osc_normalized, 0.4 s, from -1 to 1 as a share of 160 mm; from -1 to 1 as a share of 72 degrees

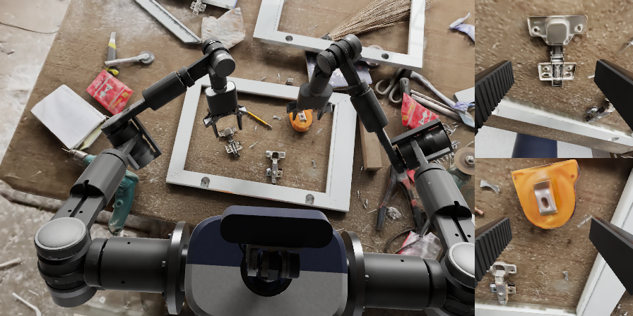R 512 -140 81, 0 -1 -100, 7 -100 1, 73. L 456 108 58, -32 -13 -94, 39 -92 -1, 73. Camera -41 46 1296, 31 2 -95, 6 -100 0

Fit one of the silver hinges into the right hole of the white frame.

[-0.231, 0.226, -0.069, 0.008, 0.159, -0.042, -1.00, 0.000, 0.000, 0.000, 0.000, 0.000, 0.000, -1.00]
